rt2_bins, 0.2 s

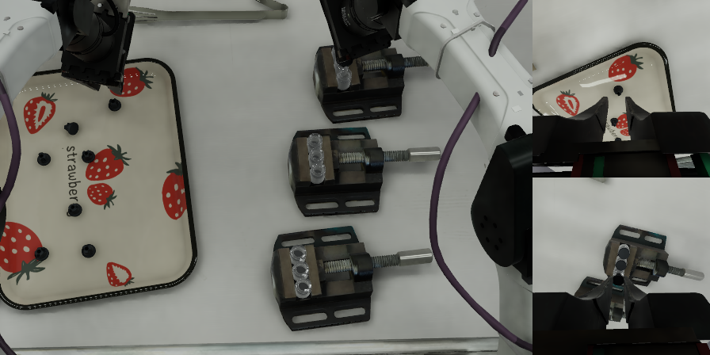R 479 -120 109, 43 17 -89, 36 -93 -1, 17. L 456 215 59, 32 -7 -95, -20 -98 0, 25. Camera -5 5 857, 37 -2 -93, -1 -100 2

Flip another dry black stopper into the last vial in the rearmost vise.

0 128 128 128 128 127 129 255 128 128 129 128 128 128 182
